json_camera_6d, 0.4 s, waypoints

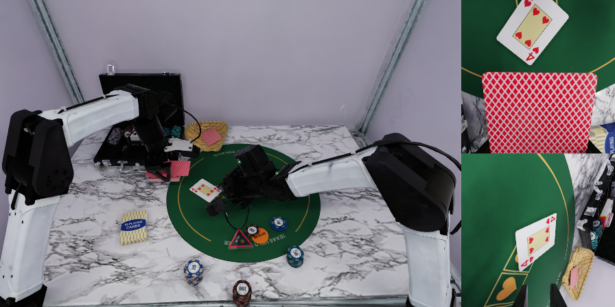R -23 106 762, -61 18 77, -50 -84 -20, 17. L -187 51 764, 17 75 64, 2 65 -76, 63. Camera 637, 1 -76 -65
{"right": {"position": [-0.023, 0.106, 0.762], "rotation": [-0.616, 0.511, -0.599, -0.502, -0.841, -0.202], "gripper": 0.017}, "left": {"position": [-0.187, 0.051, 0.764], "rotation": [0.986, -0.142, -0.088, 0.025, 0.647, -0.762], "gripper": 0.063}}

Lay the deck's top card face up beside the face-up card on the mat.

{"right": {"position": [-0.023, 0.102, 0.759], "rotation": [-0.616, 0.513, -0.599, -0.495, -0.843, -0.213], "gripper": 0.018}, "left": {"position": [-0.189, 0.050, 0.764], "rotation": [0.986, -0.145, -0.085, 0.029, 0.646, -0.763], "gripper": 0.057}}
